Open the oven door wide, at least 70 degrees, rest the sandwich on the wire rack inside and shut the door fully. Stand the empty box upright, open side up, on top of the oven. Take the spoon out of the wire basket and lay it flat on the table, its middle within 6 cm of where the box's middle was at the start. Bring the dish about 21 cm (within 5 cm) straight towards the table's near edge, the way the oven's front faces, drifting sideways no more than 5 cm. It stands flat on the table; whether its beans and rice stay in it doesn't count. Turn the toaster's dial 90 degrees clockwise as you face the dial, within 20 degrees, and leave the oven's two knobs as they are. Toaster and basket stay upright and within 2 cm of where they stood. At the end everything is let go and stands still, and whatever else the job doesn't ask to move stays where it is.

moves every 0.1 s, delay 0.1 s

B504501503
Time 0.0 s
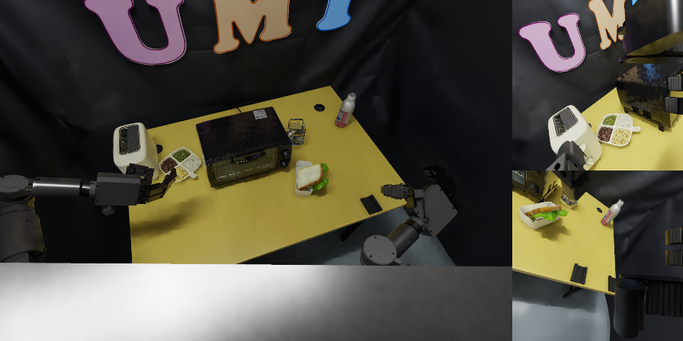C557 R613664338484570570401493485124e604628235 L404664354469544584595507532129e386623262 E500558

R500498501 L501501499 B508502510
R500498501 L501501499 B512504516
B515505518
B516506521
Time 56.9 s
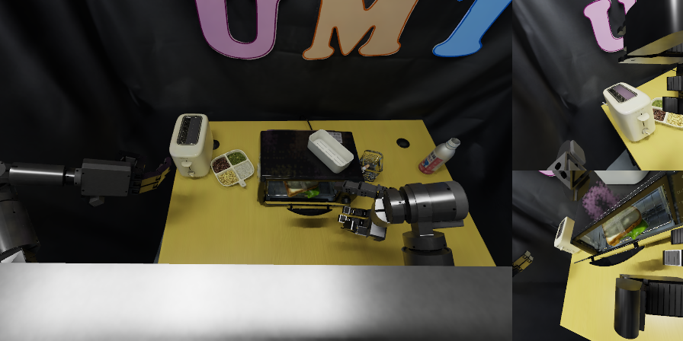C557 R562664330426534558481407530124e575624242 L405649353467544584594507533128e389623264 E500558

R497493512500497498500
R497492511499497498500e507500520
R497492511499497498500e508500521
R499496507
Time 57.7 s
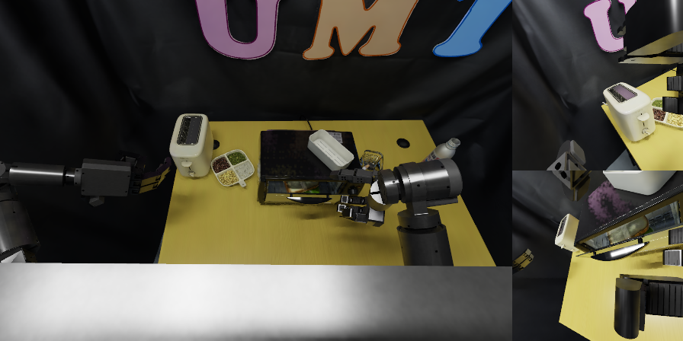C557 R560660336424537554476408530123e576623252 L405649353467544584594507533128e389623264 E500558

R499498506500498499500
R498497511499495498500
R497496513498495498500
R498496513498496499500
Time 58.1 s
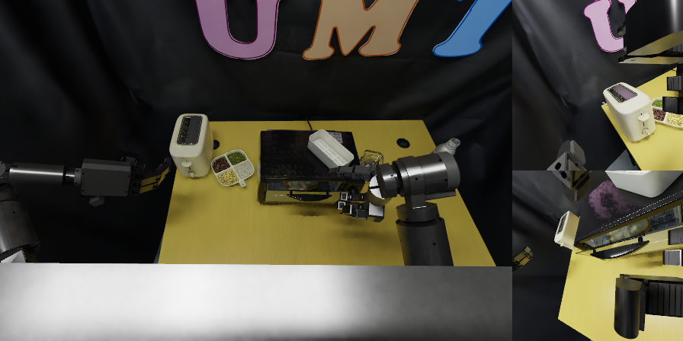C557 R559659338422539550473408530123e576622255 L405649353467544584594507533128e389623264 E500558

R498497512499496499500
R498497511499496499500
R499498510
R500498509
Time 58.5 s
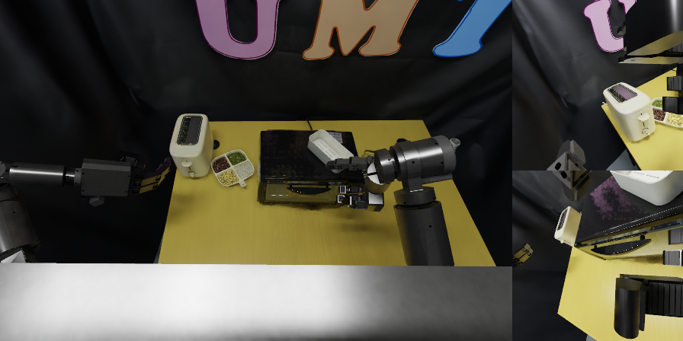C557 R559658343420541544470410530123e576620261 L405649353467544584594507533128e389623264 E500558

R500499507
R500499507
R501498500
R503498493e507504498
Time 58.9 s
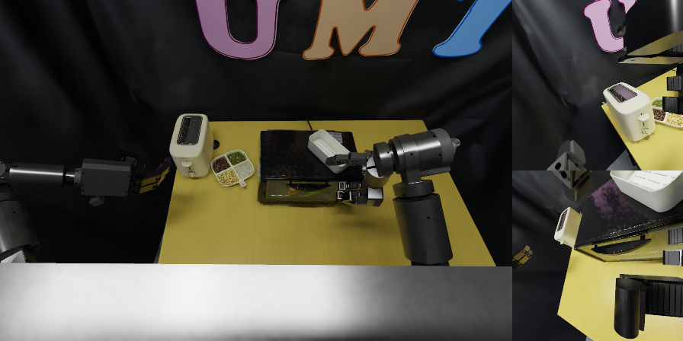C557 R558657346420541544469410530122e576619264 L405649353467544584594507533128e389623264 E500558

R504498490e508505495
R504498489
R502499493
R503499494500500499493
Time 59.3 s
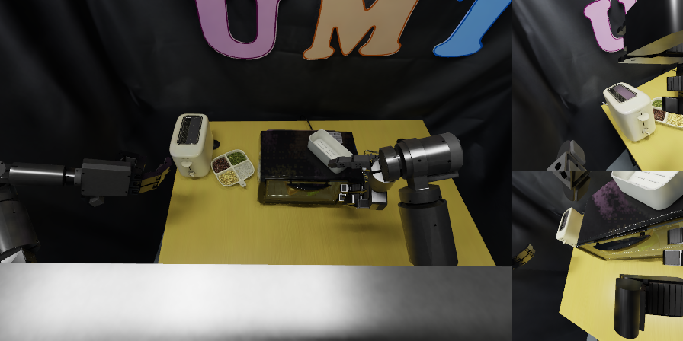C557 R559656343420541544470409529122e578621262 L405649353467544584594507533128e389623264 E500558

R503497493500500499493
R503497493
R504495492500500500485
R505494491500500500485e495502492
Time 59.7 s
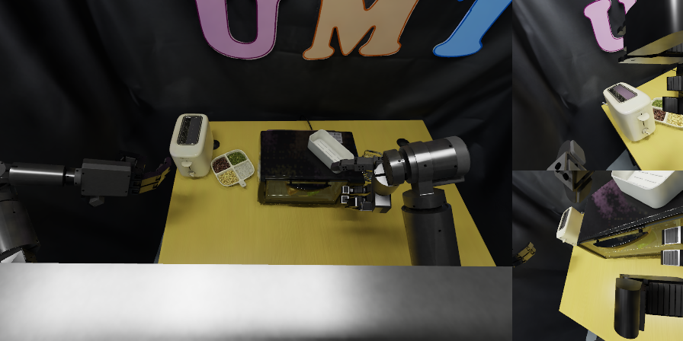C557 R561654340420541544469409529106e579621261 L405649353467544584594507533128e389623264 E500558

R505492492500500500485e492501492
R504491493500500500481
R505491492500500500484
R505491492500500500481
